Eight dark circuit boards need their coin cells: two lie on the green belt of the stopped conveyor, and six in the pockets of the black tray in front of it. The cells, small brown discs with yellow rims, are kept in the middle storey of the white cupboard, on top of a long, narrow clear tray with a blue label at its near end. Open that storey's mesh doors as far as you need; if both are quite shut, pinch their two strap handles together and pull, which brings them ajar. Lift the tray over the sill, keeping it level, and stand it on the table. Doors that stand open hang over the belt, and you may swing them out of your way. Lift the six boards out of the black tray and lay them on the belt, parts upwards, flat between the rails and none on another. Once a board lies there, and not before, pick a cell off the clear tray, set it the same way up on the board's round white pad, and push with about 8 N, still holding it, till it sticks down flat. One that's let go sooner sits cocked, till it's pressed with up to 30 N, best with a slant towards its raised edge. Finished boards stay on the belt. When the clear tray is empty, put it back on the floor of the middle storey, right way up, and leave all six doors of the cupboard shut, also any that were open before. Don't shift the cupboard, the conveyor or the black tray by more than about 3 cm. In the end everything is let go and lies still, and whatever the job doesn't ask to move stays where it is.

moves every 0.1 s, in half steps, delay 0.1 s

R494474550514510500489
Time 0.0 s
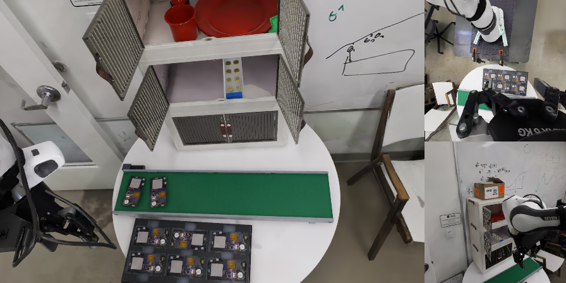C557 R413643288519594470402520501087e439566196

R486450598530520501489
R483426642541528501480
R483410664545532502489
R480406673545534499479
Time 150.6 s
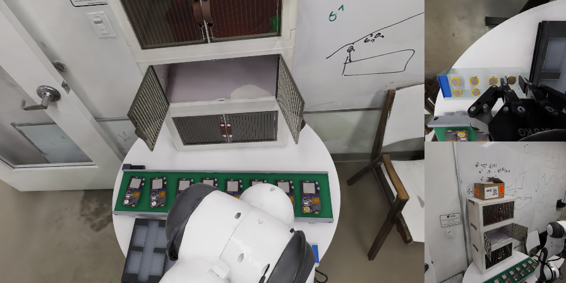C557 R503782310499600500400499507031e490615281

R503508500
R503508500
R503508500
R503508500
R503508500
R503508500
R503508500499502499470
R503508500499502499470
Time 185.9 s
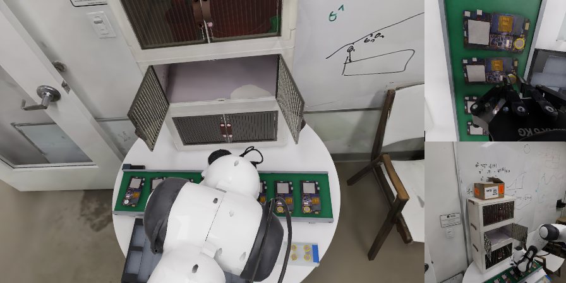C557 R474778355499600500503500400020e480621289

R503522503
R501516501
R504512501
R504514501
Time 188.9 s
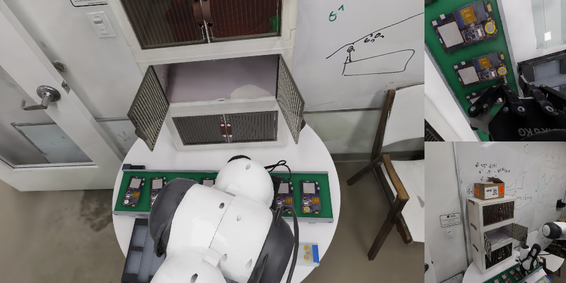C557 R490776347501600500459501409031e484617285

R581476408500598503500
R581474411500598503500
R581474411500598503500
R583474411499598501500
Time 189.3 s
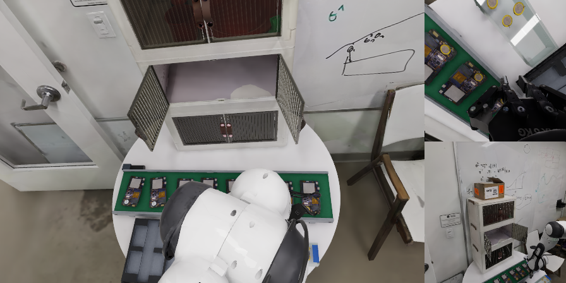C557 R504777335501600500422501437031e488615282

R583476411499596501500
R582476412499596501500
R571490421501590501500
R562504427501582501500
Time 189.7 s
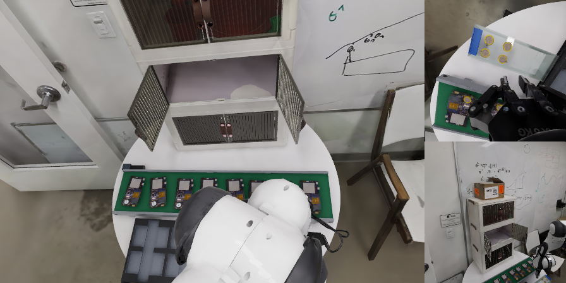C557 R519777324501600500402501479031e493614278

R533512449501556501500
R511520469500534503500
R494514483500520503500
R491508492500514503500
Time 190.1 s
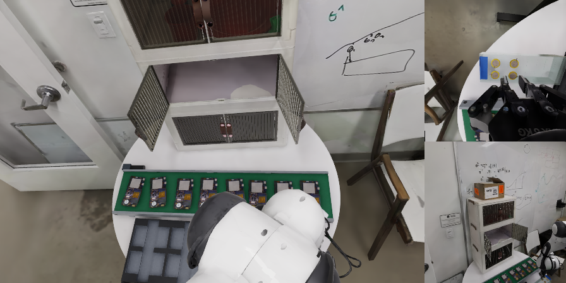C557 R525779317501600500400501503031e497615276

R494500497501510501500
R497496500501508501500
R497494500501508501500
R496494499501508501500
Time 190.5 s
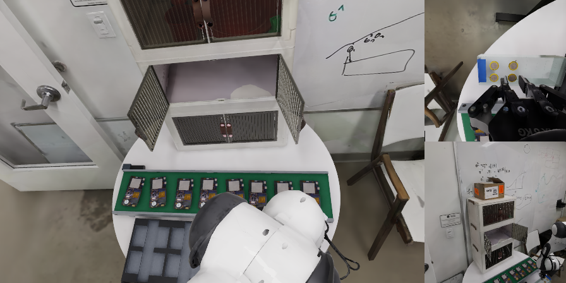C557 R525780317501600500400501505031e497617276

R496494499501506501500
R496494499
R494494497
R494494497
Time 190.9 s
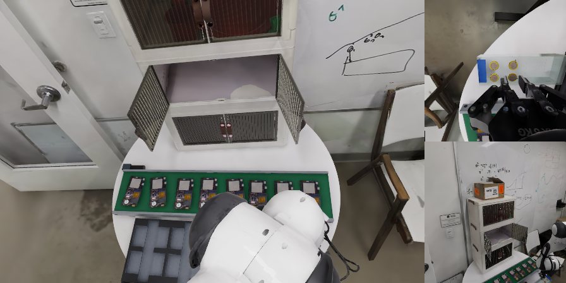C557 R525780317500600500400500508031e497617276

R496494496
R497494494
R499494496
R499494496
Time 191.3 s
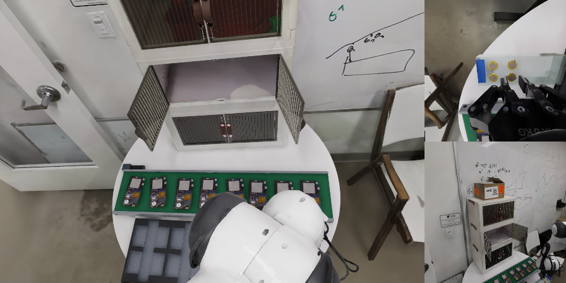C557 R525780317500600500400500508031e497616276

R500494497
R500494500
R500496500
hold
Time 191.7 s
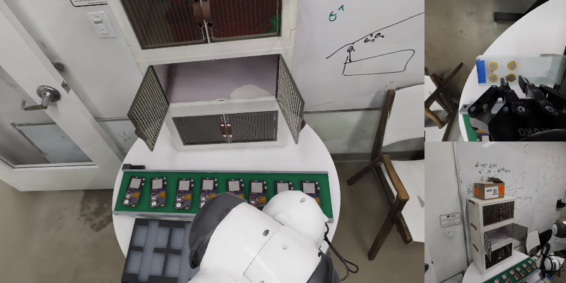C557 R525780317500600501400500508031e497616276

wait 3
R501506499
R501512499
R501518499
R501524499
R501524499
R503524500
R503522503
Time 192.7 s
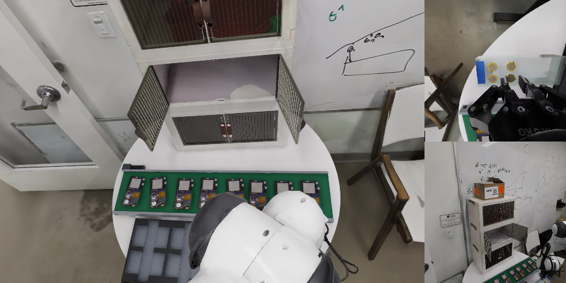C557 R524780316500600500400500508031e497616276

R504520504
R504518504
R504518504
R506518506
R507514507
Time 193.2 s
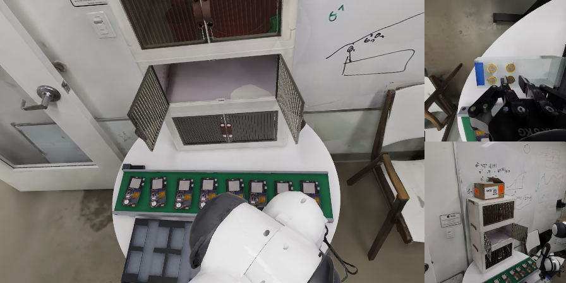C557 R524781316499600500400499509031e498617276

R507510507
R506504503
R504502501
hold
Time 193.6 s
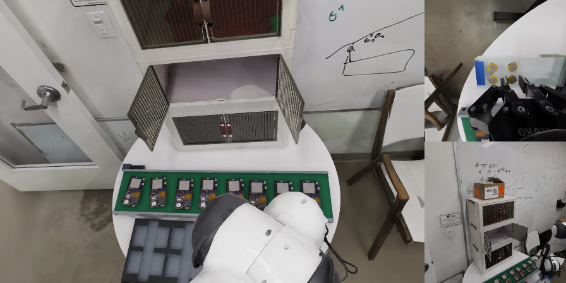C557 R525782317500600501400500509031e498618276

hold
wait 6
R500502497497500500470
R500502497497500500470
R497502497497500500473
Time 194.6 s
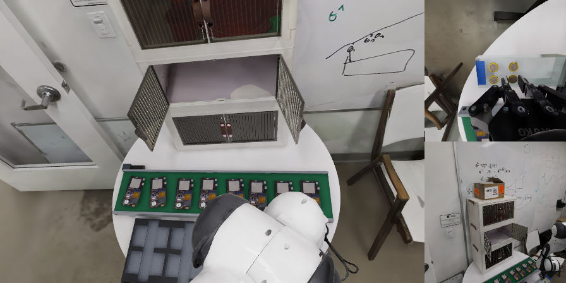C557 R525782317500600501400500508024e498618276

R496502496497500500481
R496502496497500500481
R496502496497500500481
R490466499499498501490
R484430502499496501490
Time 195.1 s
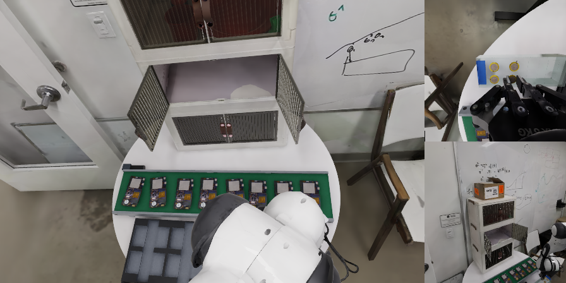C557 R525782317500600501400500508020e497618276

R442422525499470501490
R396416547499446501490
R355426566499426501490
R331438573497416500490
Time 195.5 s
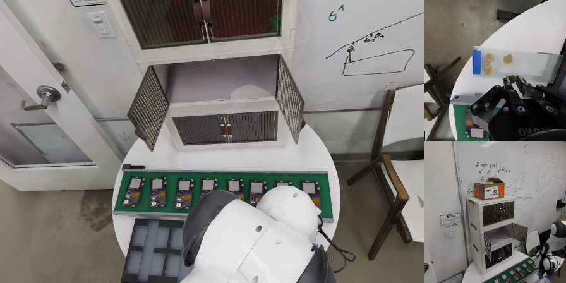C557 R519778322500600501400500492020e494615278

R327450572497410500490
R333456569497408500490
R343460568497408500490
R351460570499408499490
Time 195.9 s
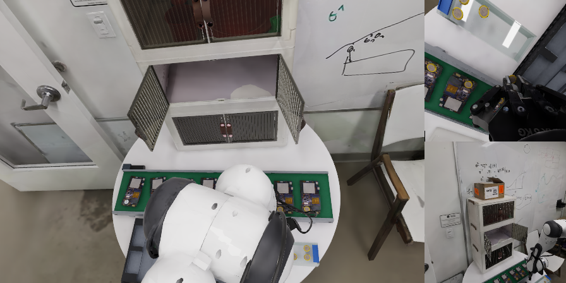C557 R492776334499600500414500449020e481612285

R357460576500408497490
R357462582500408497490
R356464583500408497490
R356468586500408497490
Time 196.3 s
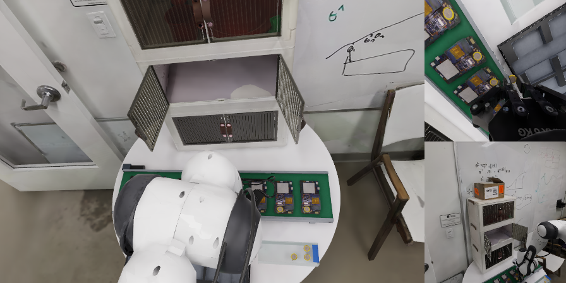C557 R468773345499600500447499415020e471612289

R374490578500418497490
R392510571501430499490
R436524549501454499490e489544520
R472530532500474500490
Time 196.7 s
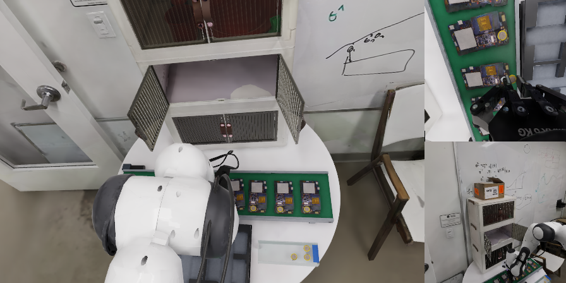C557 R448773355500600499484499401020e463615293

R497518520500488500490
R507504515
R506490514
R502484510
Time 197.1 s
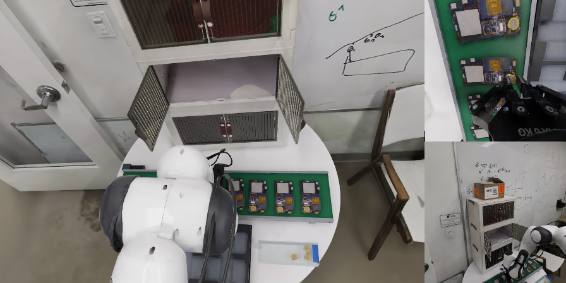C557 R446778357500600499492499400020e463620295

R499482507
R499482507
R499482507
R501484504
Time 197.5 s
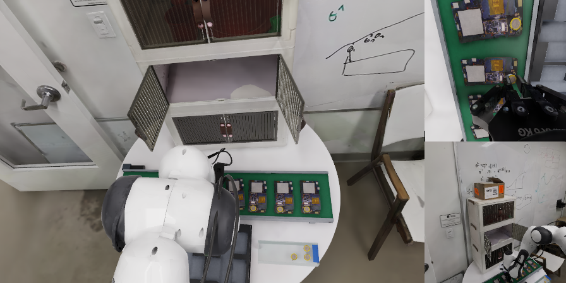C557 R446777358500600499493499400020e463620295

R501488501
R501490499
R500492497
R499492496
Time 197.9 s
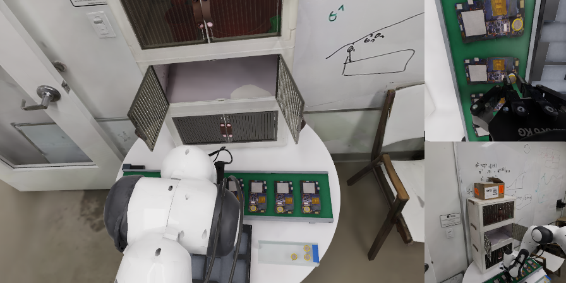C557 R446776359499600500493499400020e464620294

R500494494
R500498494
R498498493
R500500494
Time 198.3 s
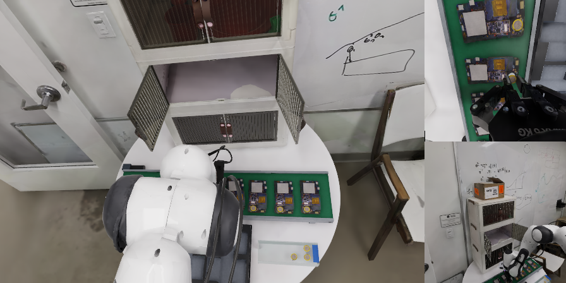C557 R446776359500600499493499400020e464620294

hold
hold
hold
hold
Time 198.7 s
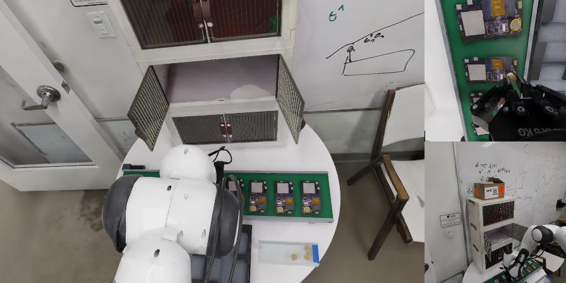C557 R446776358500600499493499400020e464619294

hold
R500510500
R501520499
R501528499
R500536500
R497536503
R494536506
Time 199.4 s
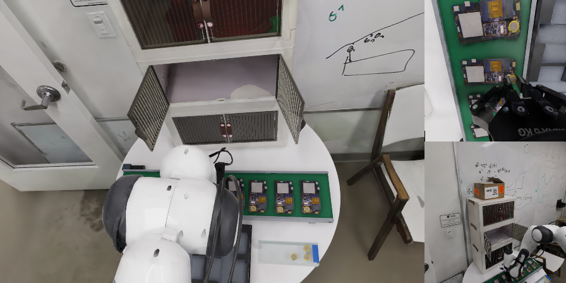C557 R447777357500600498493498400020e464619294

R495532511
R497530511
R497532511
R497534511
R496534510
R496534510
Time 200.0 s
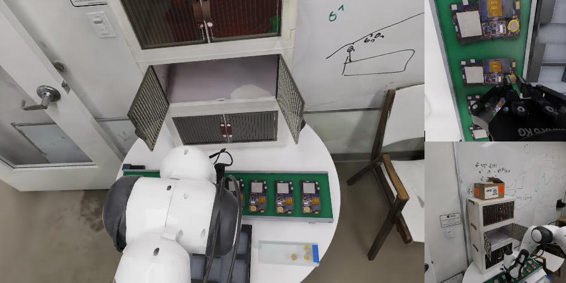C557 R447777356500600498493498400020e464620294

R496534510
R497532509
R497532509
R497530506
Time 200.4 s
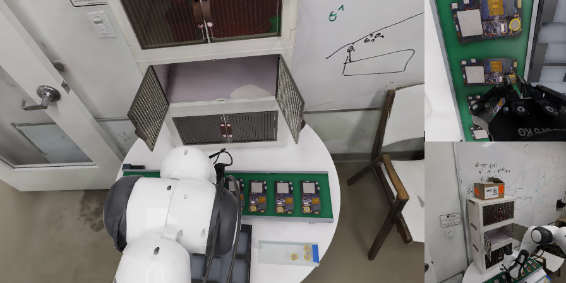C557 R446778357500600499493499400020e464621295

R500522506
R500500500
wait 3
R499506501
R499510504
R499514504
R499516504
R499516504
R499516504
R499516504
R499516504
R499516504
R499516504
R499516504
R499516504
R499516504
R499516504
R499516504
R499516504
R499516504
R499506501503500500514
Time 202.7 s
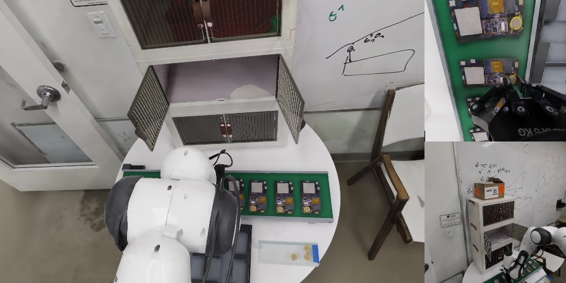C557 R446780357500600499493499400020e463622295

R500498500503500500511
R500498500503500500511
R500498506
R514466503503508500500
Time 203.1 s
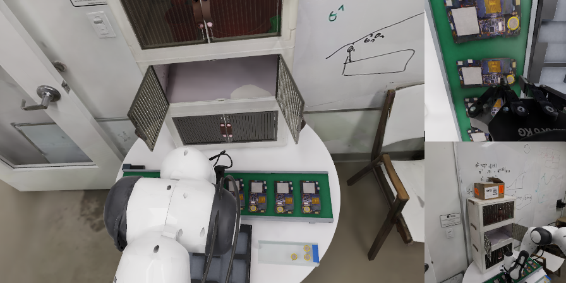C557 R446780356500600498493498400031e463622295

R528432494503516500500
R574434463500542497500
R613438432497564497500
R640452404494580497500
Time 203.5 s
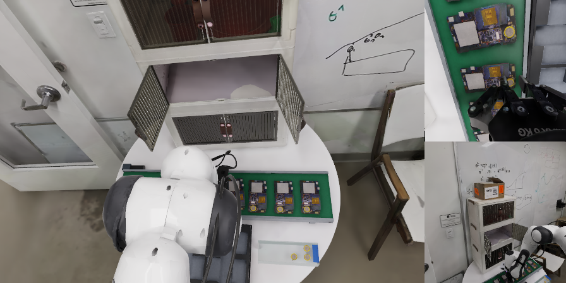C557 R451777355502600499482499402031e465619294

R647462392496586499500
R644468389496590499500
R637470390496590499500
R633470395496590499500
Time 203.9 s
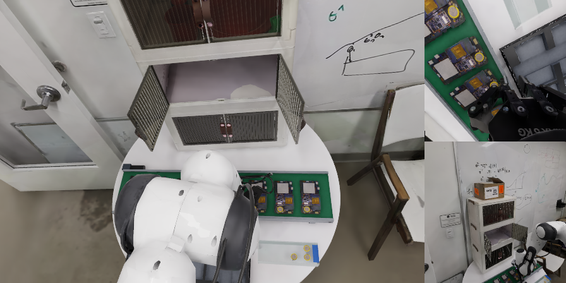C557 R476776341504600495443498418031e472614290

R630470397496592499500
R630470400496592499500
R631470402496592499500
R630472403496592499500
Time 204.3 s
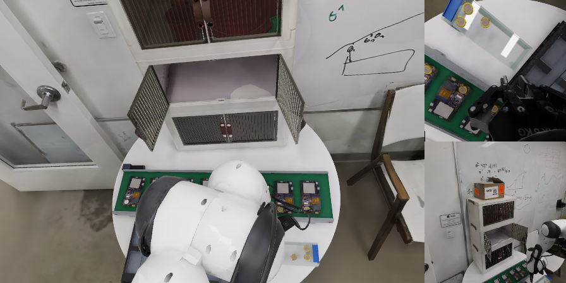C557 R498777326504599490412498452031e481612285

R630474403496592499500
R610488415496580499500
R589502428494568500500
R547512457497544503500
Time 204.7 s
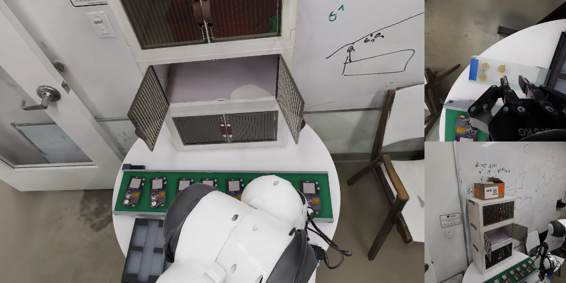C557 R520777312502599487400501493031e490612279

R514522483499526504500
R493518502499514504500
R486512509499508504500
R489502511501506504500
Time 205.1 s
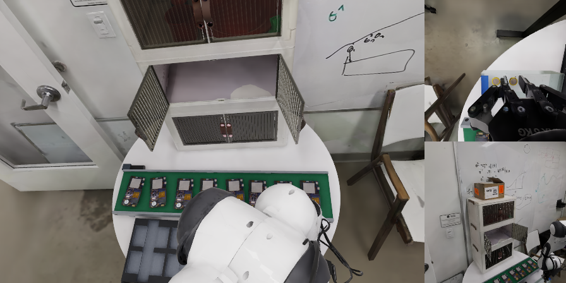C557 R525779307501599486400502506031e494614278

R492496511501506504500
R493494510501506504500
R492492509501504504500
R492494506
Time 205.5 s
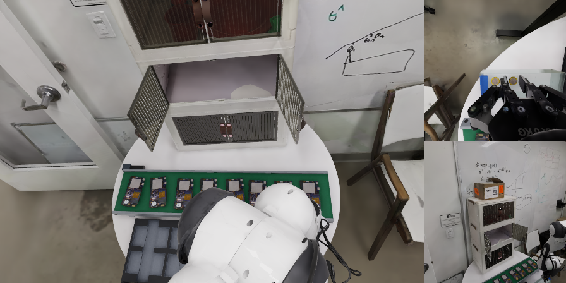C557 R525780308501599486400502508031e493615278

R492494503
R496494499
R499494496
R501494496
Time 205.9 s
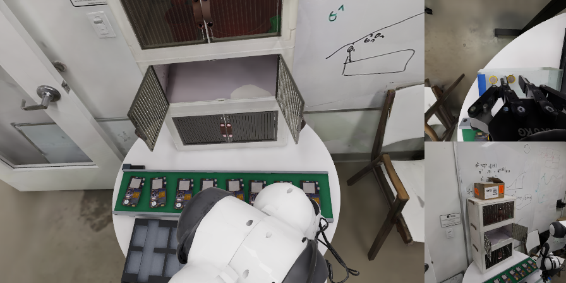C557 R524780309499599486400501509031e493615278

R501494496
R501494499
R500494500
R499494501
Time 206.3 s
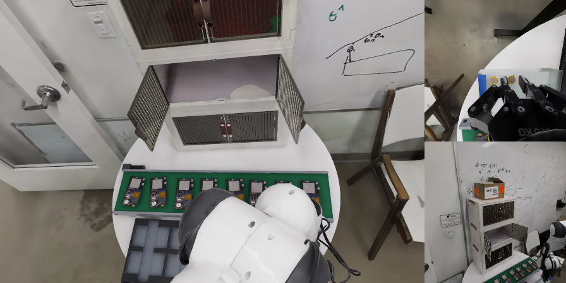C557 R524780308499599486400500508031e494615278

R497496500
hold
hold
R499500496
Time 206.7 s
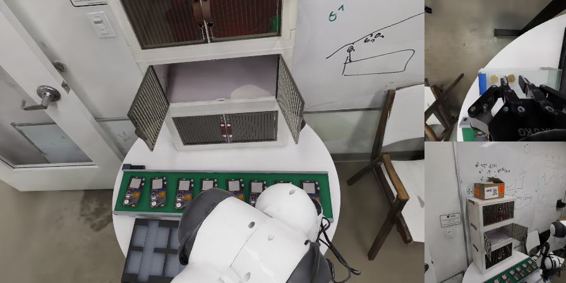C557 R524779309499599486400500508031e494614278

R499500496
R499500496
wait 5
R501504501
R503512500
R503518500
R503524500
R503524500
R504524501
R504522501
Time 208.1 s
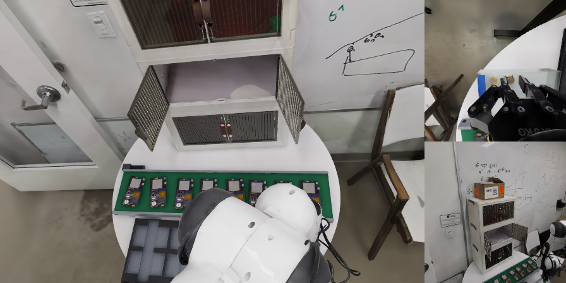C557 R524780308498599486400499508031e494614278

R506520503
R507520504
R507520504
R507520504
R509516506
R507512507
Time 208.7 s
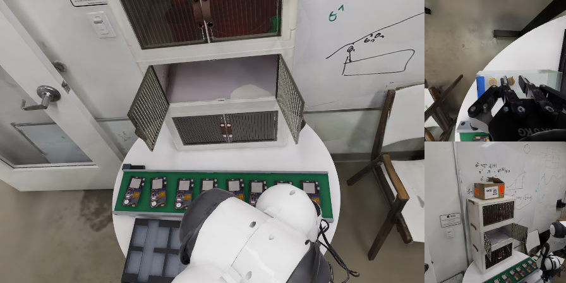C557 R523781308498599486400499508031e494615278

R506506506
R504500504
hold
hold
